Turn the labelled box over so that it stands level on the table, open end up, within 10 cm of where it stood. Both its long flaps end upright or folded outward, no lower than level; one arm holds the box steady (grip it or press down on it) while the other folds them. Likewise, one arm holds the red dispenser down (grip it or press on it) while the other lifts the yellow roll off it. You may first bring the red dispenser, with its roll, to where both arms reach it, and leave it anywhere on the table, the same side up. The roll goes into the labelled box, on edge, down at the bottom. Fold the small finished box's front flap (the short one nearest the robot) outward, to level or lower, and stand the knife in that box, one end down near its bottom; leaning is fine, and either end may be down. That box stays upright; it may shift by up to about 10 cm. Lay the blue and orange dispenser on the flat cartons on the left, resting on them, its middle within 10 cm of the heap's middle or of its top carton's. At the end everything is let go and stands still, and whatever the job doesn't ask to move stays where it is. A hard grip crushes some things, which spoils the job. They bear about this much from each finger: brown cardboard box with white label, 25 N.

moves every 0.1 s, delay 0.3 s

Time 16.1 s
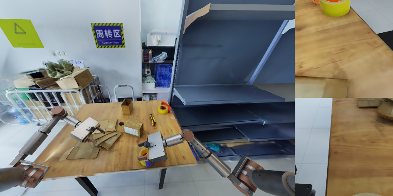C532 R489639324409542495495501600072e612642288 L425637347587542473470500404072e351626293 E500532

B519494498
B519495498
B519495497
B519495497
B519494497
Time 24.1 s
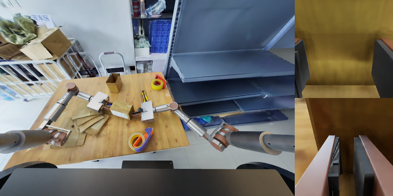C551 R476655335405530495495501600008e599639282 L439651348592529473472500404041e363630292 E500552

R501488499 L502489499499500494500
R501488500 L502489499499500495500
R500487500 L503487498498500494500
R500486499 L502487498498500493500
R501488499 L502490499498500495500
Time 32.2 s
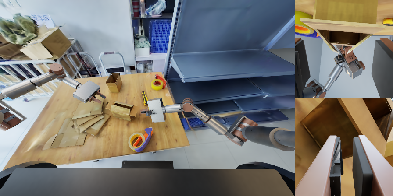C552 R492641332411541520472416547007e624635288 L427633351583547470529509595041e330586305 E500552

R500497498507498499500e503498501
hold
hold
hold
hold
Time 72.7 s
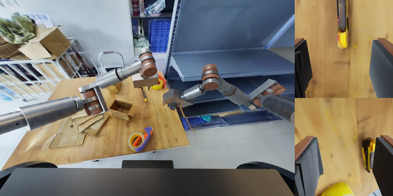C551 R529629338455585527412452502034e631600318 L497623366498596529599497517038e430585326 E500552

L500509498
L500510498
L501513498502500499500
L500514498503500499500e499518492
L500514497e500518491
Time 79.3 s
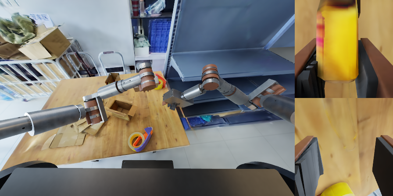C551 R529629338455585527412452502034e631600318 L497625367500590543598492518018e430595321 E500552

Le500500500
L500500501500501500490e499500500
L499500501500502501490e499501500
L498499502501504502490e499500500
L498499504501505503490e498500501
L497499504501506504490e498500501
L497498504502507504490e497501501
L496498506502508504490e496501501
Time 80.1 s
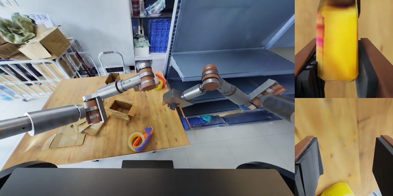C551 R529629338455585527412452502034e631600318 L497625367500590544599494513018e430595322 E500552

L495498506501509505490e496501501
L495498507502510506490e496501501
L495497507502511506490e496501502
L494497507502512507490e495501502
L493497508503512508490e495501502
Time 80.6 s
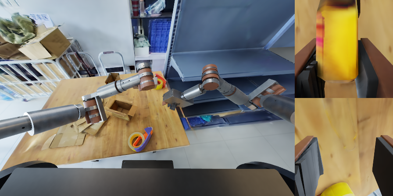C551 R529629338455585527412452502034e631600318 L495623370499588547600504495018e428595322 E500552

L493497509503513508490e495501502
L493496509502514509490e495501502
L492496509502514510490e495500502
L492496510503514510490e494500502
L492495510503515510490e494501502
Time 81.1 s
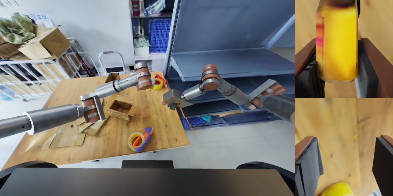C551 R529629338455585527412452502034e631600318 L492621375498585552593521470018e426596323 E500552

L492495510503515511490e494501502
L491495511503515512490e494500502
L490494511503516513490e494500502
L490494510503516513490e493500502
L490494510502516513490e493500503
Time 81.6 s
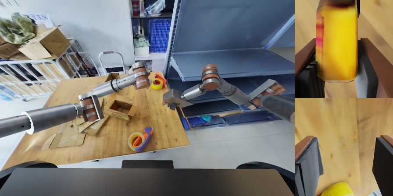C551 R529629338455585527412452502034e631600318 L488619380496582557577539450018e423596324 E500552

L490494511502516514490e493500502
L490493511503516515490e493500502
L489493510503517516490e493501502
L489493510503517516490e492501502
L489493511502516516490e492500502
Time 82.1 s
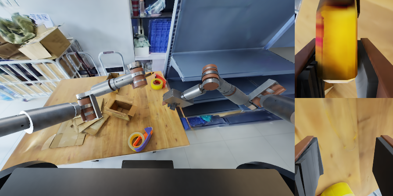C551 R529629338455585527412452502034e631600318 L483616385494577563544559432018e420596326 E500552

L489492511502516517490e493500502
L489492510502516517490e493500502
L489492510502516517490e492500502
L489491510502516518490e492500502
L488491509502515518490e492500502
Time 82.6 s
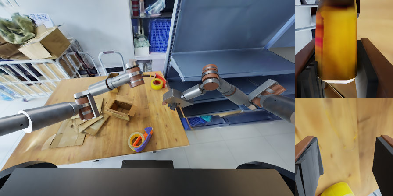C551 R529629338455585527412452502034e631600318 L477612390491572569500570428018e416596327 E500552

L488491509502515518490e492500502
L489492509502515519490e493500502
L489492508501514519490e493499502
L488491508501513519490e493499502
L489490508501513519490e493500502
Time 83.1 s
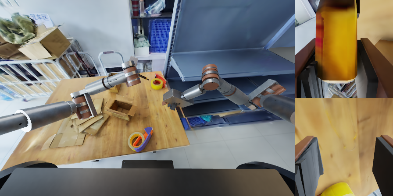C551 R529629338455585527412452502034e631600318 L471607396489565575455564438018e412596328 E500552

L489491508501513519490e493500502
L489491508501513519490e492500502
L489491507501512519490e493500501
L489491507501511518490e493500501
L490491506500511518490e493499501
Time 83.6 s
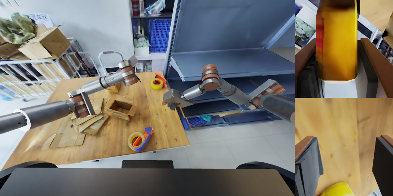C551 R529629338455585527412452502034e631600318 L464602400486559580421542456018e408595329 E500552

L490492506500510519490e494499501
L490492506500510518490e494499501
L490491505500509517490e493500501
L491491505500508517490e494499501
L492492505500508517490e494499501
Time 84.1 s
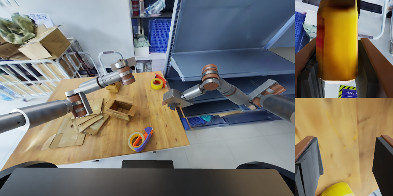C551 R529629338455585527412452502034e631600318 L458597404484552584403507477018e405595330 E500552

L491492504500508516490e494500501
L491493504500508516490e494500501
L492493504500507515490e495500501
L493493503499506514490e496499501
L494494503499505513490e497499501
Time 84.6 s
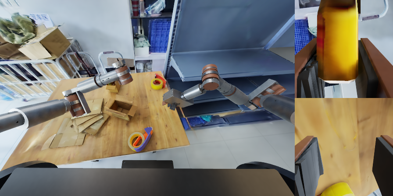C551 R529629338455585527412452502034e631600318 L454592406481546587403477491018e402595331 E500552

L494494503500505512490e496500500
L494494502500505512490e495500500
L494495502500504511490e496500501
L495496502499503509490e497500500
L495496502499503508490e497500500
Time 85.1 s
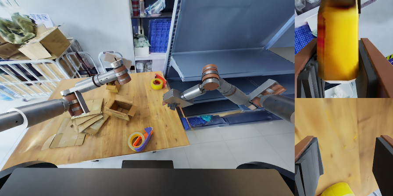C551 R529629338455585527412452502034e631600318 L451589408480542588410456500018e400594331 E500552

L496496502500503508490e497500500
L497497501500502507490e498500500
L498498501500502505490e498500500
L498499501500502503490e498500500
Le499500500
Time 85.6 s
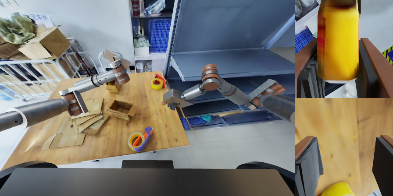C551 R529629338455585527412452502034e631600318 L449587408478539589418443505018e398594331 E500552

Le501500500
hold
hold
hold
hold
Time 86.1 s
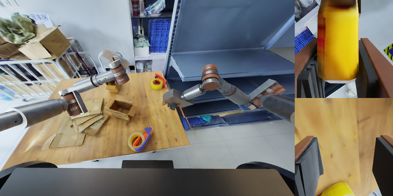C551 R529629338455585527412452502034e631600318 L448586409479539590419441506018e397596330 E500552

L496519502e495510496
L488561505500499500490e482533484
L482593501e474548473
L485578495e478538476
L492535496e490516489
L498507499
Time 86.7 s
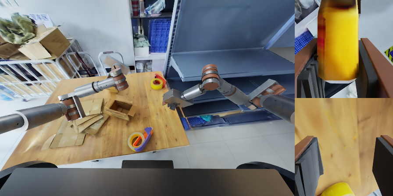C551 R529629338455585527412452502034e631600318 L444608410479538590419442505018e393603327 E500552

hold
hold
hold
L498512501e496504497
L494535501e492513489
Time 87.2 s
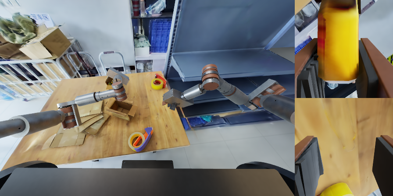C551 R529629338455585527412452502034e631600318 L442617409478538590420441506018e387612321 E500552

L493540499e492516487
L496521498e496508493
L499504500
hold
hold
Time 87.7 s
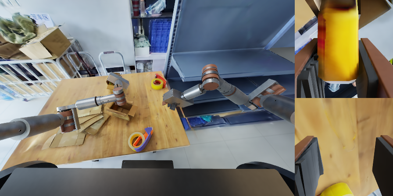C551 R529629338455585527412452502034e631600318 L441629409478539590420441506018e386615319 E500552

hold
hold
L500500499500501501523
L501500499500501501523
L500500499500500500509e508514489
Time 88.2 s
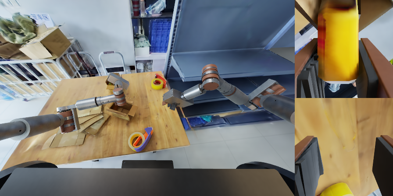C551 R529629338455585527412452502034e631600318 L441629409478539590420441506018e386616318 E500552

L500499499e511518485
L502500493
L503497488
L504496488e509512488
L503496490e511515486
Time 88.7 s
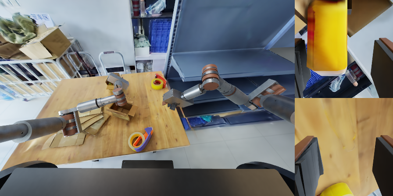C551 R529629338455585527412452502034e631600318 L441628408478538590420441506040e389621314 E500552

L503498490
L503497491
L502497492
L501498496e507508491
L502495495e509508491
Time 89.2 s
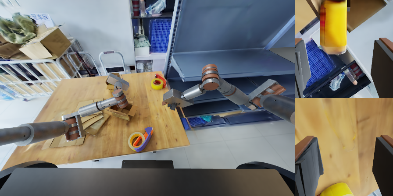C551 R529629338455585527412452502034e631600318 L442626403478538590420441506040e391624310 E500552

L503492491
L503490491
L503490492
L503489492
L502494496
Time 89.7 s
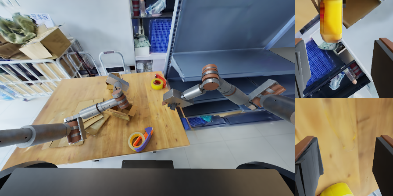C551 R529629338455585527412452502034e631600318 L442623399478538590420441506040e394626308 E500552

hold
hold
hold
L501501499499500499500e500500501
L503503498497500496500e502498502
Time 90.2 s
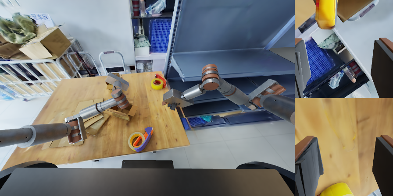C551 R529629338455585527412452502034e631600318 L443620397478538590420441506040e395626308 E500552

L507505496495500493500e504497503
L512507493492500490500e506495505
L516508490489500487500e507493507
L520508487488500485500e508491508
L525507483486501484500e509490509
L529505477484501484500e510489510
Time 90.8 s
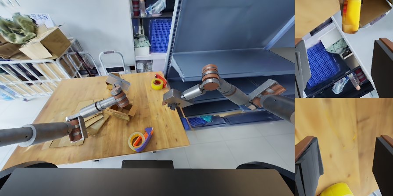C551 R529629338455585527412452502034e631600318 L449624394485552584412454513040e397624310 E500552

L531502472483502484500e511488510
L533498467483503485500e511488510
L533495462483504486500e511487510
L532492459483505488500e511487509
L529489457483506490500e512486509
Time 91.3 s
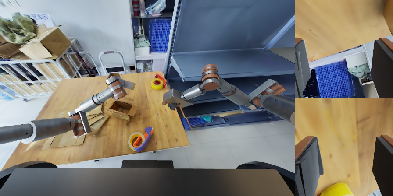C551 R529629338455585527412452502034e631600318 L464627379506577563404488524040e403618315 E500552

L526486455484507492500e511486509
L522485456485507494500e510486508
L517485458487507495500e509488507
L512485462489506496500e508489506
L508487467491506498500e507490505
